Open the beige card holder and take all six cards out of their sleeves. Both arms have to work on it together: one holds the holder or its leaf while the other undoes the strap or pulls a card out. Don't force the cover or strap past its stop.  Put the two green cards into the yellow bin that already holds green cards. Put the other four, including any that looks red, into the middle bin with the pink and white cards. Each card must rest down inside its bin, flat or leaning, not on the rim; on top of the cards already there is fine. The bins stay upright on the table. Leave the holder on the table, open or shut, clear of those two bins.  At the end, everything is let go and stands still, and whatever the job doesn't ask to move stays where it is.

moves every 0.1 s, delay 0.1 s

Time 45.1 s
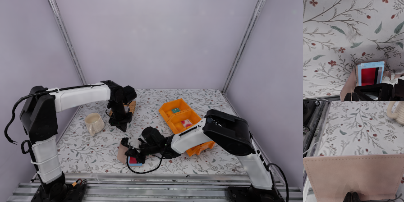C540 R460659333413548506507499600000 L459640356512599494599488493000

R522468500500501502514 L513492498503500494500
R532459497501500503505 L509497489503500499500
R527457498503500504500 L505499486503500502500
R518464501509496504500 L500508475503500508500
R511476500515492502507 L494516468502499513500
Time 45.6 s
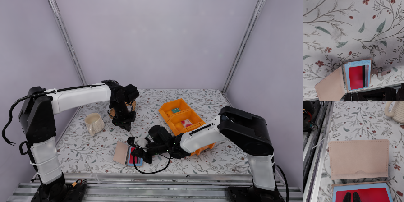C540 R469651330413548508507498600001 L465638352516599496598484492000

R509488499514491500507 L492517472502499514500
R510492497516489499509 L487521473503498514500
R509488497518488499506 L480524476504497514500
R507484498517489501505 L477526477503497513500
R508483497520487501506 L474528483503498510500
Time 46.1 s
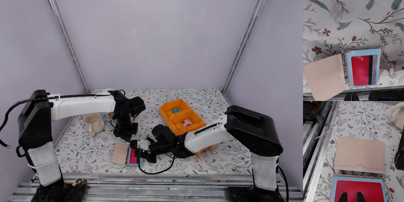C540 R472652329414551506495481598010 L463647339500600495600499491000

R509485496522486500506 L472530490504498505500
R508487497518488500500 L475524497504498503500
R508488496519487500506 L480525500504499502500
R508489495521486500506 L488525506505500500500
R511490493524484499509 L487530507504500501500
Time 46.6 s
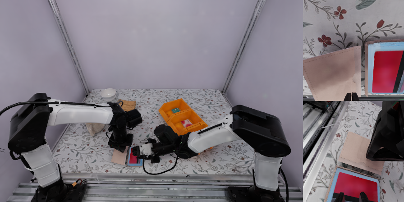C540 R475652327415553505481461590020 L457656335498600496600502491000

R512490492526483499506 L485531506503500502500
R511490491527483499509 L489521508503500502500
R511490491527483499506 L491515507503500502500
R511491492527483498509 L496504505502501503500
R510492492527483498506 L499497502501501504500
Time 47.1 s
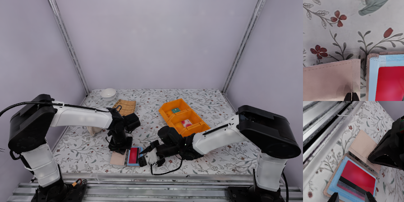C540 R481653324417556505463439571032 L457661336501600498600499493000

R510492492527483498509 L509487501501501505540
R510493492527483498506 L519479501501500505540
R508493494521487499500 L516484499500500506540
R506493494519489499506 L513496497498500508522
R506493495517490500506 L507506497497499510517
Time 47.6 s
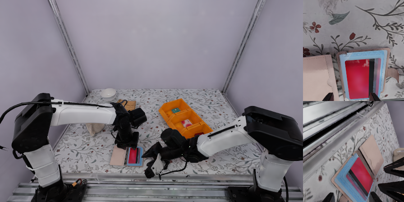C540 R484654322419558505450426545043 L467653337505600501600495491053

R506493495516491500500 L509509498498499509507
R505492496514492500500 L510508498499499508500
R503490497514492500506 L506507499499499507500
R503490497513492501506 L504507500499499507500
R504491497512493500500 L500508501499499507500
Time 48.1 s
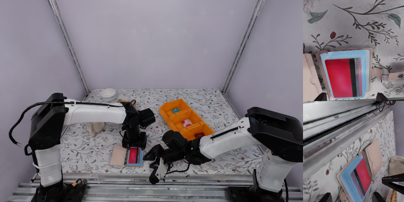C540 R486655320420559506444422527051 L474654337502600499600498492059

R505493497511494500500 L499509500499499507500
R503492497511494500500 L499508499500500506500
R502492497508496501500 L497508499500500506500
R503492497510494501500 L494508499500500506500
R505493497512493500500 L492508500500500506500
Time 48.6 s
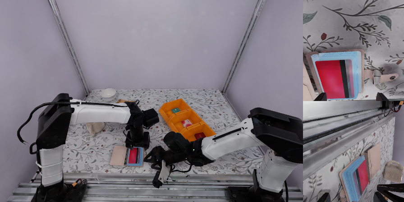C540 R488655319421561506441421516051 L477654337502600499600498492059

R503492498510494501500 L491508501500500506500
R501490498507496502500 L491508501500500506500
R499490499504498502500 L491508501500500506500
R499490500503499502500 L492507501500500506500
R498489500502499502500 L494504501500500504500
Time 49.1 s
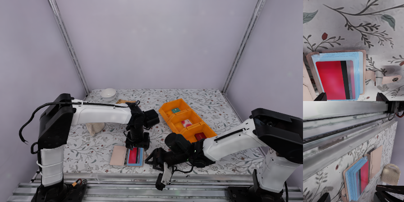C540 R489656318421561507439421507051 L476656337498600499600502492059

R498489500502500502500 L496501501
R498491500 L498499501
R499494500
hold
hold
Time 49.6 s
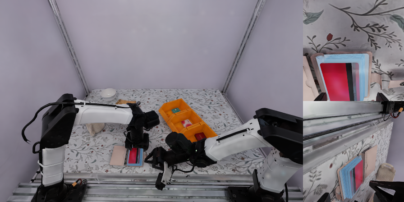C540 R489653318420560508441420505051 L475656337496600499600504492059

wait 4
L498505502500498500500
L497510504500497500500
L496513505500496500500
L496513504500496500500
L495515504500495500500
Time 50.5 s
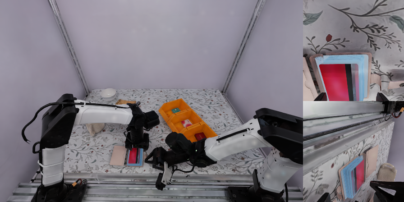C540 R489654318420560508440420505051 L474657338496600499600504493059

L495516504500496500500
L495517503500496500500
L496515503500496500500
L497515503500497500500
L498516503
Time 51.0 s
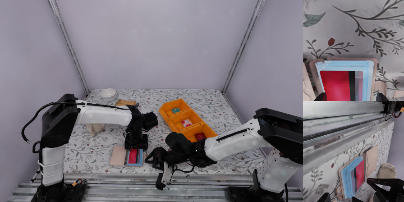C540 R489654318420560508440420505051 L474660338497600500600503496059

L497516502
L497515501
L496513501
L497511501499498501494
L496510501499498502494
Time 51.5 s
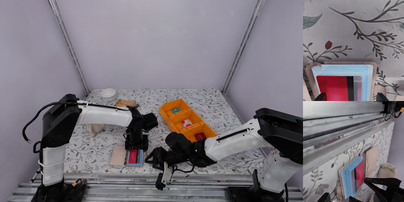C540 R489654318420560508440420505051 L474661338498600500600502496058

L496510501499498502489
L496509501499498502489
L497506500499498501489
L499503500500499500489
L500503499500500500489
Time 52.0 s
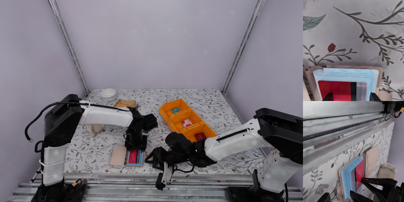C540 R489653318420560508440420505051 L473663339496600499600504498040

L500503499500500500489
L499503499500500501489
L498503499500500501489
L497504499500501501489
L496504500500501502489
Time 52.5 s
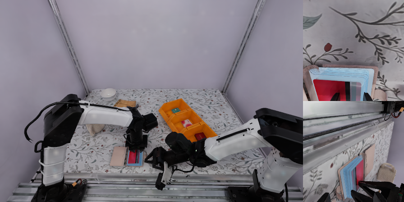C540 R489653318420560508440420505051 L474662339499600499600501499024

L495504500500501502489
L494504499500501503489
L493504499500501503491
L492504499500501504493
L490504498499501505495
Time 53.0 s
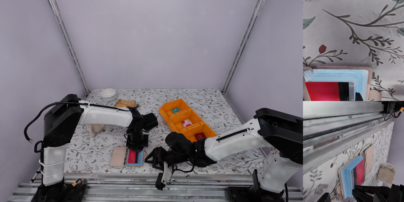C540 R489653318420560508440420505051 L475663339500600500600500499004

L491504498499501504495
L491504497499501504500
L491504497499501504500
L491504497499501504500
L491504497499501504504
L491504497499501504500
L491504497499501504500
L491504497499501504500
L491504497499501504500
L491504497499501504500
L491504497499501504500
L491504497499501504500
L491504497499501504500
L491504497499501504500
L491504497499501504500
L491504497499501504500
L491504497499501504500
L491496497499500504500
L492490497499501504500
L492486497499501504500
R499500501500499500500 L492482497499501504500
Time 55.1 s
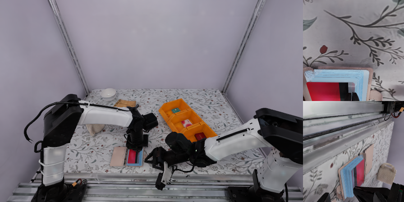C540 R489653318420560508440420505051 L473662339497600499600503499000

R499500503500498500500 L498479499
R498500504500497500500 L506477502
R498502503499496500500 L511475505502501495500
R499505504499495499500 L514476506502501493540
R500508505498494498500 L514478506502501493540
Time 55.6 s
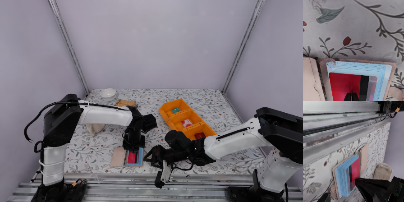C540 R487651320418557507443418503051 L469661337490599497599510499010

R501510503498494497500 L514480505502501493540
R502513500497495496500 L515480505502501492522
R504515496497497496500 L517480505503501492517
R504515494497497496500 L517480505503501492506
R504515495497498496500 L516482505503501492500
